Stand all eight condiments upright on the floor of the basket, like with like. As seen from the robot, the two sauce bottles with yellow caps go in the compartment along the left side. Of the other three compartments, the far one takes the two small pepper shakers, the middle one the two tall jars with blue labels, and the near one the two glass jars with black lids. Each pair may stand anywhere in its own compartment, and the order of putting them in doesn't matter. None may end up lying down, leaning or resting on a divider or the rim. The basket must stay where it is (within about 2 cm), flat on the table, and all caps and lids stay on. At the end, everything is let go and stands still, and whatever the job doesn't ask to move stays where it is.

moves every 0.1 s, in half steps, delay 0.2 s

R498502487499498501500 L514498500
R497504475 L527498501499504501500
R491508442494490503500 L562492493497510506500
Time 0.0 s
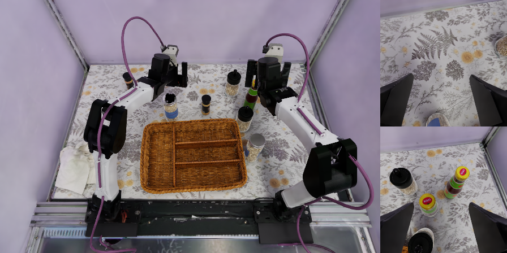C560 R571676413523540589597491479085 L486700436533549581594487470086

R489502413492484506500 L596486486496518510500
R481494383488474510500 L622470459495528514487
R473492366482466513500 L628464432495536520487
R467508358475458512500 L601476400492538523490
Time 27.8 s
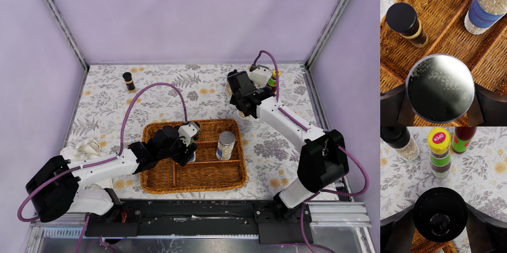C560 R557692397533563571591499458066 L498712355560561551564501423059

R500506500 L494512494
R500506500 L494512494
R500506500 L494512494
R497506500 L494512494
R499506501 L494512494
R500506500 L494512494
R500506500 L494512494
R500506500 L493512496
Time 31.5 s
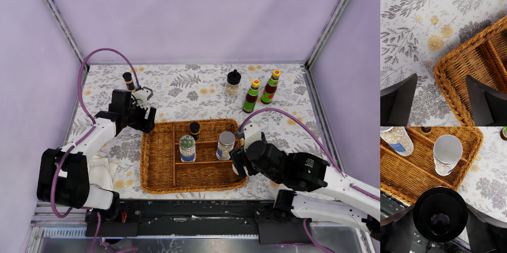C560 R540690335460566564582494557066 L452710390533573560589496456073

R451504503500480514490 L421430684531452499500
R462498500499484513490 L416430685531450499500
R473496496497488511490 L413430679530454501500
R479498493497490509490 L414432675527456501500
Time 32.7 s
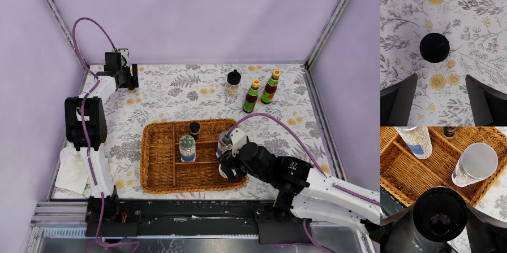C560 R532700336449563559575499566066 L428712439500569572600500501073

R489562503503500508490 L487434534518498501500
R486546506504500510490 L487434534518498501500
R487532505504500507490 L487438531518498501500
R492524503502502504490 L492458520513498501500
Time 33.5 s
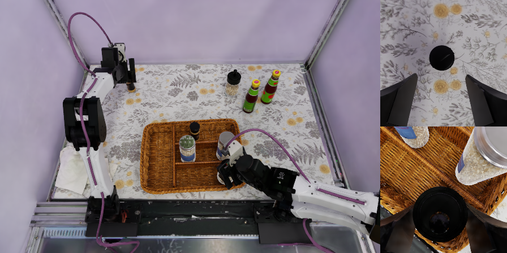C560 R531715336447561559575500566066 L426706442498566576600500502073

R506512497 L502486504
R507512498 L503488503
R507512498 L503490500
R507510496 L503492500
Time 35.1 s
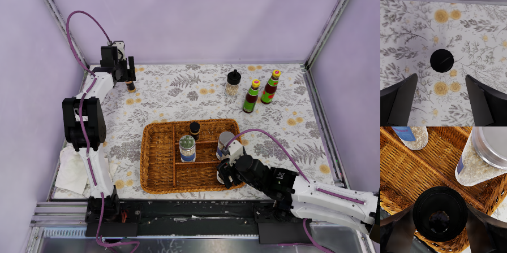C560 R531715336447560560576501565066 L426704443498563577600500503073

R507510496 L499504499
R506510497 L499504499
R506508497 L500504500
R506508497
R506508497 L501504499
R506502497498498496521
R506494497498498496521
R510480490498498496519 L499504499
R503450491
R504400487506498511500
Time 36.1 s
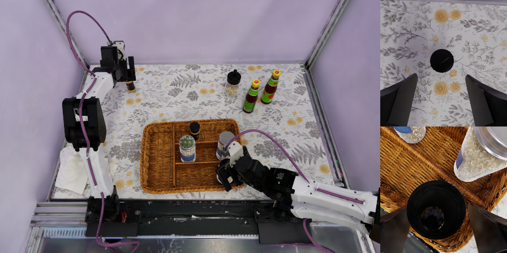C560 R534719335452566558576498565085 L426704443498563577600500503073

R514364480507500513500
R520340494507502515500
R524340509509504514500
R537364554506510508500
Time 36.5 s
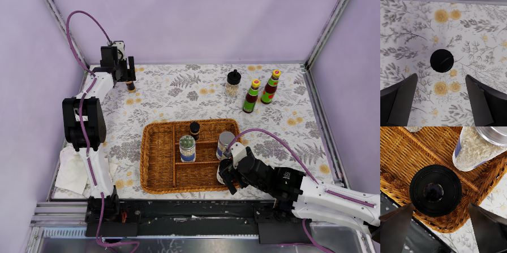C560 R537707331449565556574499567085 L426704443498563577600500503073

R543384588504510504500
R543398623506512506500
R529400638510506507500
R516402648516504510500
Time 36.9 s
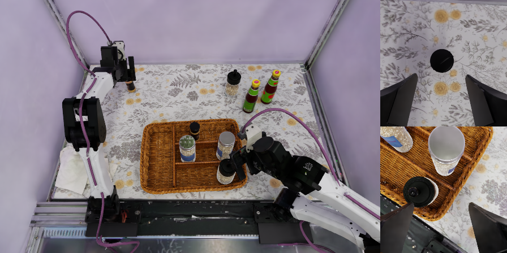C560 R547694343462568563586500552085 L426704443498563577600500503073

R510396661523506511500
R510390675530512512500
R515386685534518510500
R525390692536524509500
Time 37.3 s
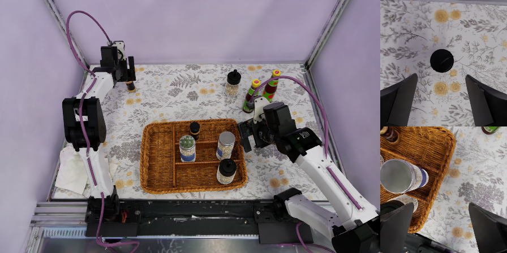C560 R554691362472575560591502541085 L426704443498563577600500503073

R530388694538526509500
R535400693538528506500
R539410689537528505500
R535428666534524505500
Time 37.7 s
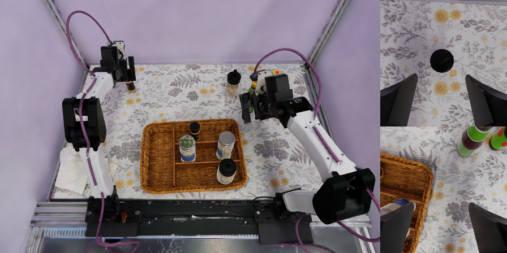C560 R559688387480574564596502527085 L426704443498563577600500503073

R532438646534522505500
R523442607534516505500
R515442580534512505500
R509430561534506505500
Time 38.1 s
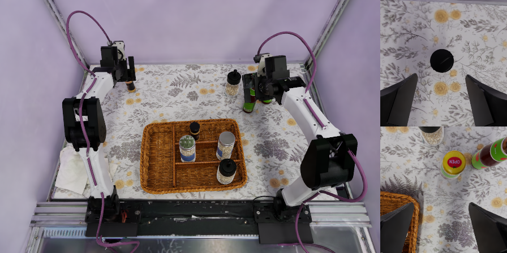C560 R564691404488574566599501517085 L426704443498563577600500503073

R507424554534504505500
R507428548533504503500
R505430544530504503500
R507432542528502502500
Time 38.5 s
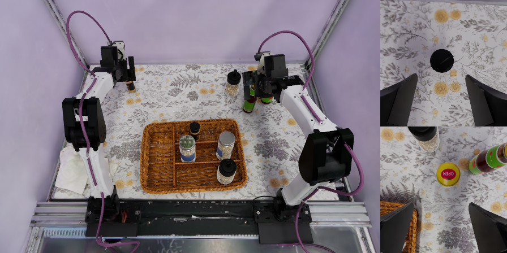C560 R564691406489573568599501515085 L426704443498563577600500503073

R507434539527502504500
R504436537526502502500
R502442532523500502500
R499454521517500502500
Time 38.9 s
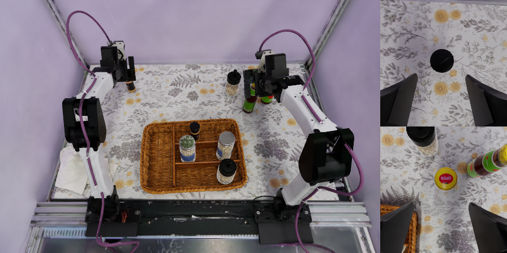C560 R565689409490569571599501514085 L426704443498563577600500503073

R499470510510500501500
R500486500
R500492494
R500494494
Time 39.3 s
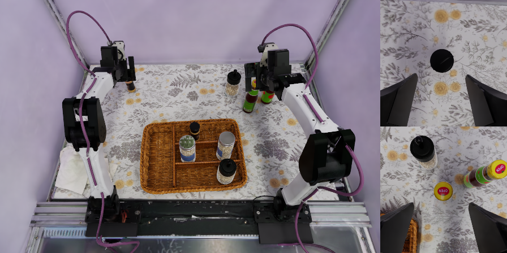C560 R565684412489564576599501513085 L426704443498563577600500503073

R500496494
hold
R500504497
R500506497
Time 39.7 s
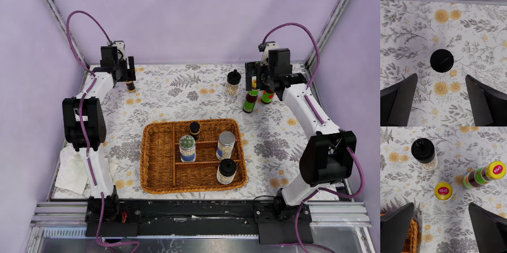C560 R565682412489563577599501513085 L426704443498563577600500503073

R500506497
R500506497
R500506497
R500506497
R500506497
R500504500
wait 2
R500504500
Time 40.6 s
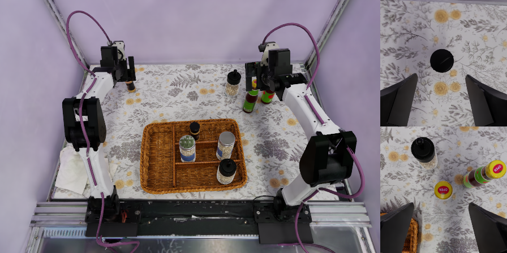C560 R565682412489563577599501513085 L426704443498563577600500503073

R500506500
R500506500
R499516504
R499528507
R499562516
R499596527
R499630533
R500642538
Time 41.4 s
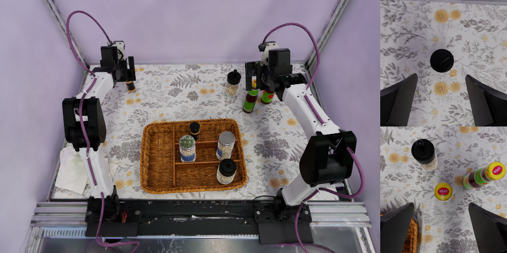C560 R565685413489562577599501513085 L426704443498563577600500503073

R500620538
R499592535507500501500
R499558530510500501500
R499540524510500501500
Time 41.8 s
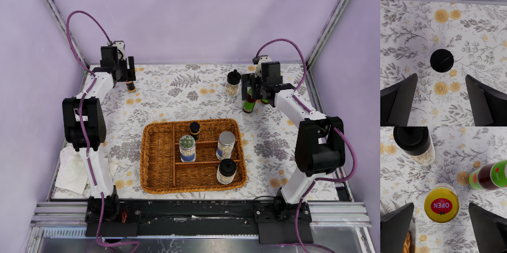C560 R565705416490567574599501513085 L426704443498563577600500503073

R499528516507500501500
R502526507
R503526500
R503528497
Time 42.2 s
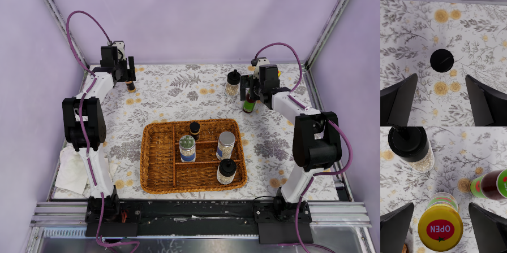C560 R564707420490563577599501513085 L426704443498563577600500503073

R503530494497500500488
R503530494497500500488
R503528494496500499482
R501518496497500500490
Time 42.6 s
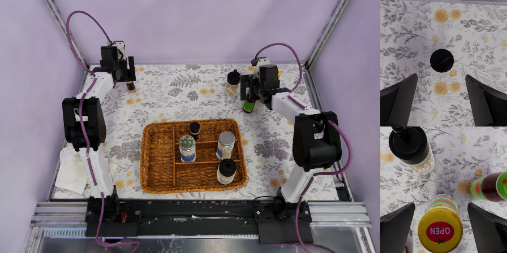C560 R564708420490562577599501513074 L426704443498563577600500503073

R500504500500500500460
R499496501503500500460
R499484499500500500460
R497470500500500500460
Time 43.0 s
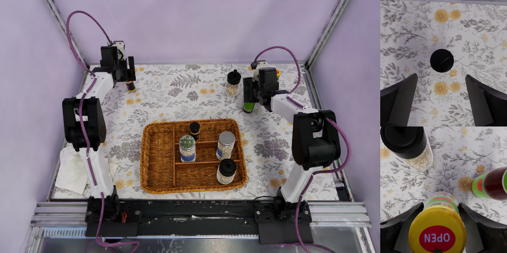C560 R565711419490564577599500512052 L426704443498563577600500503073

R490434496500500500460
R484396493500500500460
R470364488
R462330491510500501490
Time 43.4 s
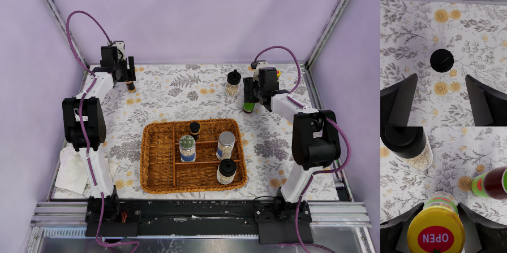C560 R565711418491567574599500512052 L426704443498563577600500503073

R456326500520500502490
R455330504526500505490
R470356508527502506490
R486384509524504506490
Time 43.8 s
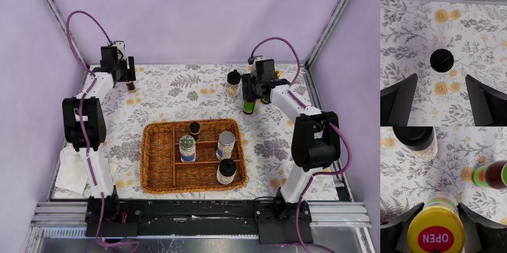C560 R560701415491572569599499514052 L426704443498563577600500503073

R493400513523504505490
R493402516526504505490
R491398521528504505490
R491394524530504506490
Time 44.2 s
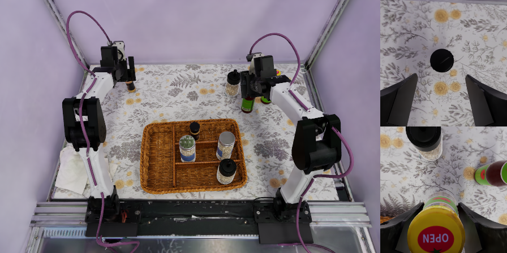C560 R560700413491573567599499514052 L426704443498563577600500503073

R491398524530504506490
R489414520526502505490
R490446513516500504490
R493484510507500501490
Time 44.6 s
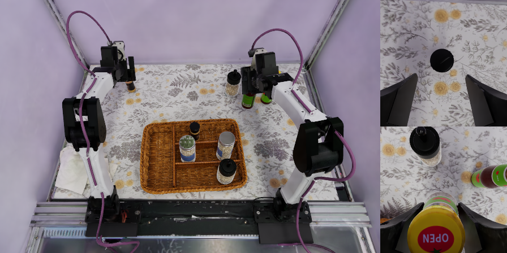C560 R559687416491565575599500512052 L426704443498563577600500503073

R497514509
R500524506
R500524506
R500524503
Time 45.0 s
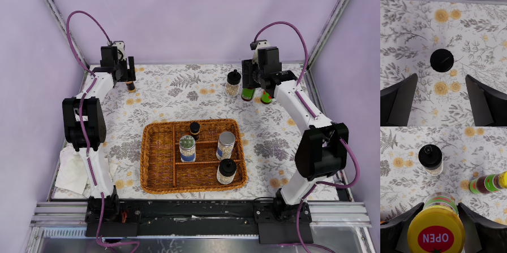C560 R559683416491562578599500512052 L426704443498563577600500503073

R500524503
R501524501
R501520499
R501514496
R501510496
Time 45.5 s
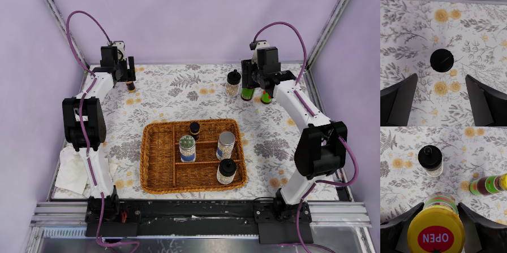C560 R558685417491563577599500512052 L426704443498563577600500503073

R501506496
R501504496
hold
hold
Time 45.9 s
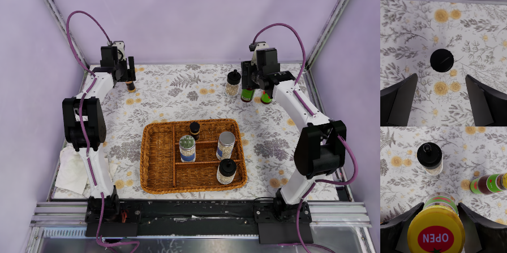C560 R559687417491564576599500512052 L426704443498563577600500503073

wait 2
R490490496
R481482491
R450466480500496500490
R421448469
